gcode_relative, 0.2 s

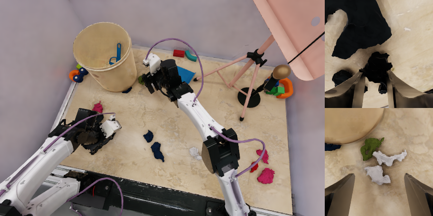R 516 131 79, 49 72 -50, 83 -56 0, 74. L 173 311 21, 12 -11 -99, -65 -76 1, 29. Camera 150 5 751, 32 7 -94, 19 -98 0

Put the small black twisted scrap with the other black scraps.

T1 G91 G1 X2.5 Y4.1 Z-21.8 A0.6 B-0.7 C0.0 S74.3
T2 G91 G1 X-9.0 Y-0.4 Z10.4 A-0.2 B2.1 C-0.4 S50.5
